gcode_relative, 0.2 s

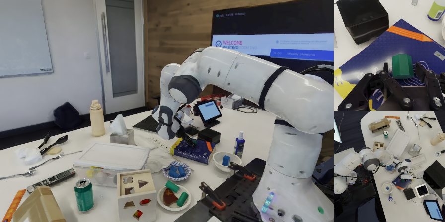R 565 -279 66, -30 -65 -70, -91 41 1, 57. Camera -98 565 661, 69 -64 -34, -67 -74 2

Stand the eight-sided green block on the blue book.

G91 G1 X0.0 Y0.0 Z0.0 A0.0 B0.0 C0.0 S15.8
